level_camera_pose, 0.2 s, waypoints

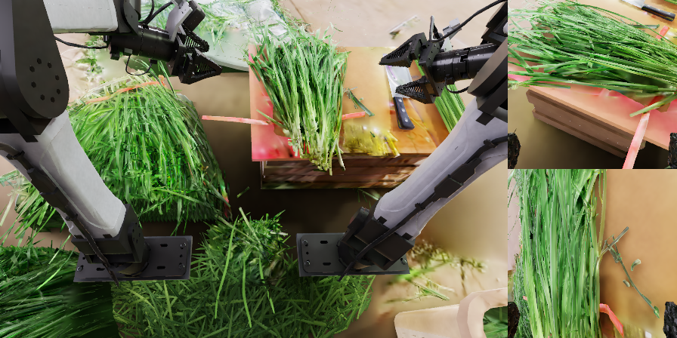R 325 456 460, -58 67 45, 67 71 -19, 93. L -85 432 477, 83 50 25, 38 -17 -91, 94. Camera 859, 2 90 44, 100 -2 0
R581614365442567545567571481093 L479608369583550525538483409094

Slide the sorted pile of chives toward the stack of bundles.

R570609364432556547553582478094 L487611374593536510514493401094
